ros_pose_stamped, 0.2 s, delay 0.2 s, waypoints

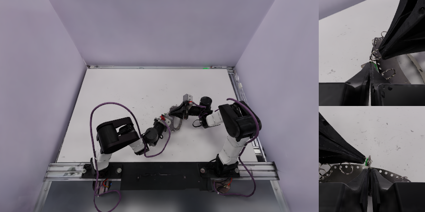R 303 -70 94, 12 99 -7, 99 -13 -5, 2. L 286 -31 91, 88 -47 1, -46 -87 -20, 2. Camera -110 11 854, 52 -1 -86, -1 -100 0
right_pose: {position: {x: 0.3032, y: -0.0698, z: 0.0936}, orientation: {x: -0.560, y: -0.471, z: -0.500, w: 0.462}}
right_gripper: {position: 0.0020}
left_pose: {position: {x: 0.2858, y: -0.0309, z: 0.0908}, orientation: {x: 0.663, y: -0.236, z: 0.703, w: 0.101}}
left_gripper: {position: 0.0022}

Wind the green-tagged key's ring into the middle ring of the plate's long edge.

right_pose: {position: {x: 0.3093, y: -0.0708, z: 0.0992}, orientation: {x: -0.554, y: -0.473, z: -0.514, w: 0.453}}
right_gripper: {position: 0.0000}
left_pose: {position: {x: 0.2856, y: -0.0298, z: 0.1034}, orientation: {x: 0.657, y: -0.201, z: 0.720, w: 0.098}}
left_gripper: {position: 0.0000}
